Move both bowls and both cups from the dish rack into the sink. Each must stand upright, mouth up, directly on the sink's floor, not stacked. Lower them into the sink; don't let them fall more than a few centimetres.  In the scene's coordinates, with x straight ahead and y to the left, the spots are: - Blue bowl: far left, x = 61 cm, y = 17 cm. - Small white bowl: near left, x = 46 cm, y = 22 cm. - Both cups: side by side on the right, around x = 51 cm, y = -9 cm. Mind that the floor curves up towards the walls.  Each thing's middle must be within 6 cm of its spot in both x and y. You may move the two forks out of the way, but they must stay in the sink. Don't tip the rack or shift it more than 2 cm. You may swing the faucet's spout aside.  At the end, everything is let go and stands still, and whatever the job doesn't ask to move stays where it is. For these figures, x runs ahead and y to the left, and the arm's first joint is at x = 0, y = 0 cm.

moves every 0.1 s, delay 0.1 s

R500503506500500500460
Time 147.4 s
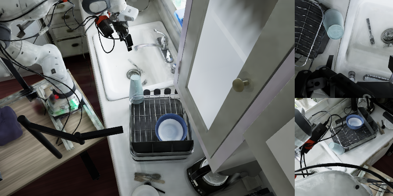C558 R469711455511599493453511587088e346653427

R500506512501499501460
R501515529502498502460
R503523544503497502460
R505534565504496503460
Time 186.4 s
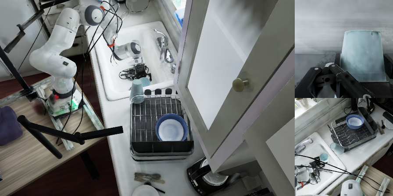C558 R489834474520546413597500522068e412705510

R500498502
hold
hold
hold
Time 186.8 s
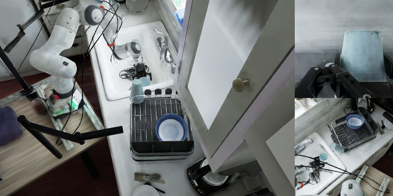C558 R489833474520546414597499522068e412704510

R498501499
R498502499
R498501500
hold
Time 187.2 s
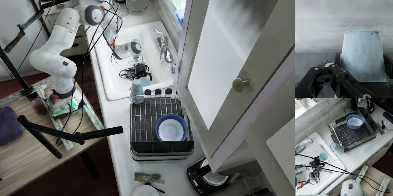C558 R489833474520547414598500522068e412704509

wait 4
R499503500
R499507501
R498512502
R499516503
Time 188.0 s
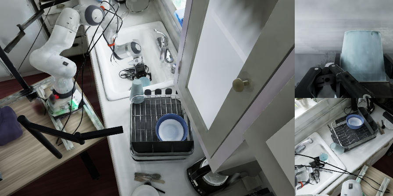C558 R488834475519547414598500522068e412704509

R500518503e494521510
R502519503e493525511
R504516503
R507512504499498498490
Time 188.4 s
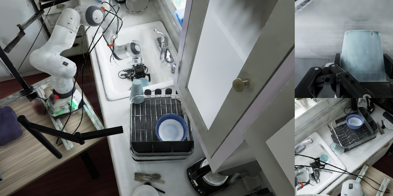C558 R486837475517548414598501520068e412706510

R508509504499498498490
R509507504499498498490
R509506503499498498520
R507506502499498498520
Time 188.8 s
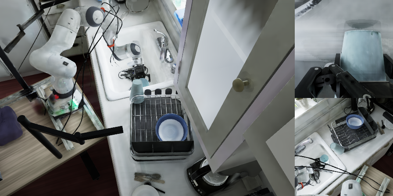C558 R487838475517547414598501520068e412708511

R505505502499498499520
R502504501500499499514
R501502500500499500505
hold
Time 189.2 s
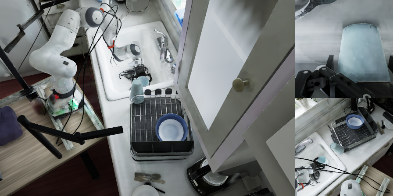C558 R488839476520546413597500522088e410711513

hold
hold
hold
hold
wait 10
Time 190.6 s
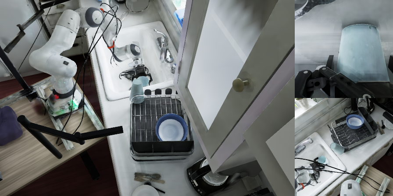C558 R489839476520546413597500522088e410711513

hold
hold
hold
hold
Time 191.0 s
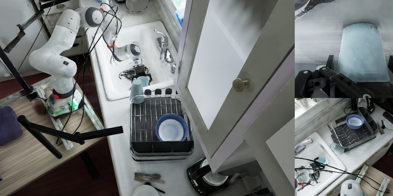C558 R488839476519546414598500522088e410710512

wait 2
R500496505
R499493510
R495484522
R493476533
R491469538502500502500
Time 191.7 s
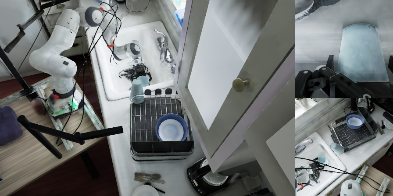C558 R487838480520548415597500522088e410708512

R489466540505500504500e483473499
R487465535513500508500e488455488
R484464530519501513500
R482456522528501517500
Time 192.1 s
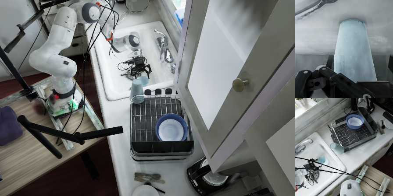C558 R487829492519557420597503525088e408697508

R480450517535501520500
R479446506537503521500
R478444498537504520500
R479445490536506518500
